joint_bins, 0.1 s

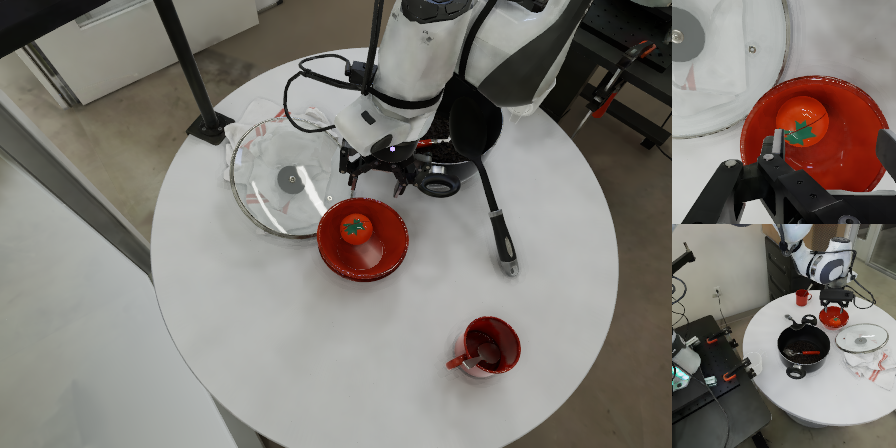R joints -10 53 5 -91 -12 150 -34, 710 -59 143, 12 -4 -99, -61 78 -10, 68. Camera 1010 170 758, -30 -33 -90, -73 68 -1

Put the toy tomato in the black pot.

128 132 129 133 127 127 123 199
